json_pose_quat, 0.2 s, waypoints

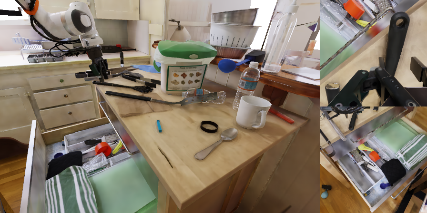R 600 132 33, 13 -17 -98, 84 54 1, 46. Camera 197 -634 310, 66 58 -47, 68 -73 4
{"arm": {"position": [0.600, 0.132, 0.033], "rotation": [0.099, 0.477, 0.872, -0.046], "gripper": 0.046}}

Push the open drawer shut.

{"arm": {"position": [0.567, 0.148, 0.068], "rotation": [0.090, 0.461, 0.882, -0.045]}}
